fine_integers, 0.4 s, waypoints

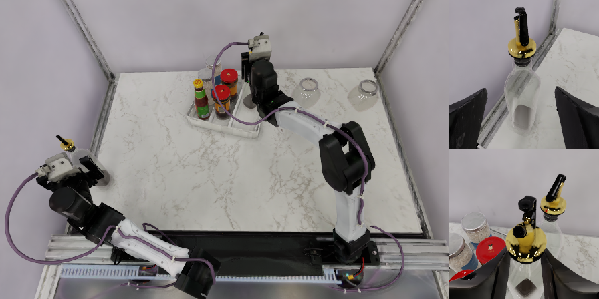R 549 -37 264, 99 11 -3, 11 -99 1, 29. L 186 467 243, 88 48 0, 48 -88 0, 75. Camera -174 0 949, 49 6 -87, 2 -100 -5
54943,-3747,26442,-21996,-1300,-21391,2856,18616,46651,24347,-19402,-5028,-19406,7473

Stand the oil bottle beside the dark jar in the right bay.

54877,-3574,23226,-22026,-1452,-21376,0,18615,46648,24326,-19417,-5040,-19401,7574
